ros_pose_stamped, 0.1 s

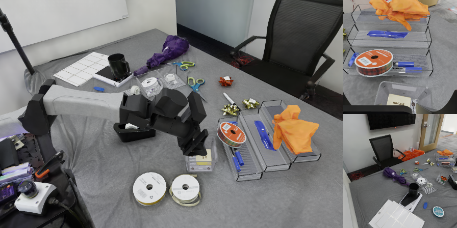R 575 -406 81, 72 -41 -56, -49 -87 0, 57. Camera 265 -733 624, 40 63 -67, 81 -58 -6
pose: {position: {x: 0.5754, y: -0.4056, z: 0.0806}, orientation: {x: 0.854, y: -0.226, z: 0.455, w: 0.118}}
gripper: {position: 0.0574}

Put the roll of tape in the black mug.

pose: {position: {x: 0.5718, y: -0.4067, z: 0.0652}, orientation: {x: 0.857, y: -0.229, z: 0.445, w: 0.120}}
gripper: {position: 0.0572}
